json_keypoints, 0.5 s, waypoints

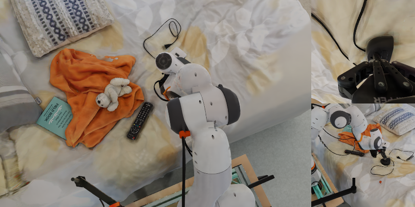R 652 -158 40, 23 -31 -92, 36 91 -21, 0. Camera 96 172 1396, 29 -12 -95, -37 -93 0
{"arm": {"points": [624.4, -121.3, 151.1, 648.0, -167.2, 42.3, 655.3, -148.8, 38.0]}}

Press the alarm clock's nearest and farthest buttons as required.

{"arm": {"points": [626.5, -121.5, 161.2, 649.7, -167.2, 52.2, 657.0, -149.0, 47.9]}}
